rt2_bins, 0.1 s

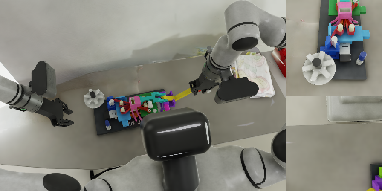R 280 -167 193, 14 1 -99, -2 100 0, 21. L 297 260 139, 0 -43 -90, -100 -2 1, 32. Camera -61 85 870, 47 -9 -88, -20 -98 0

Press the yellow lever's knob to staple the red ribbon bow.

0 128 128 128 128 128 128 173 126 140 127 141 128 129 124
